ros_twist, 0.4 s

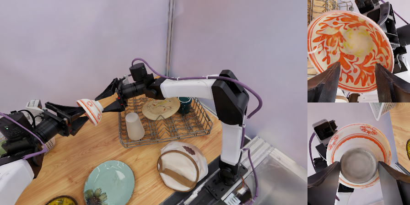R 431 4 268, 45 85 -26, -28 -14 -95, 49. L 407 79 278, 54 -83 -14, -12 -23 97, 45. Camera -47 89 684, 60 -41 -68, -57 -82 0

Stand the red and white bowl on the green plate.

right_twist: {linear: {x: 0.002, y: 0.000, z: 0.003}, angular: {x: 0.02, y: 0.01, z: 0.00}}
right_gripper: {position: 0.009}
left_twist: {linear: {x: 0.004, y: -0.012, z: 0.000}, angular: {x: 0.01, y: -0.01, z: 0.01}}
left_gripper: {position: 0.001}
